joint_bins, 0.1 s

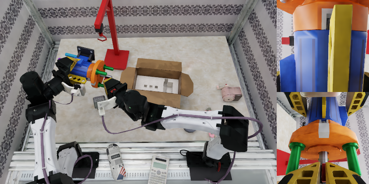R joints 72 91 66 22 29 -79, 231 139 322, 73 68 -4, 14 -8 99, 5. L joints 21 48 46 -10 53 98, 291 258 329, 81 -57 -14, -13 6 -99, 86. Camera -169 3 956, 49 2 -87, 0 -100 -2

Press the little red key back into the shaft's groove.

128 128 128 128 128 128 0 128 128 128 128 128 128 125
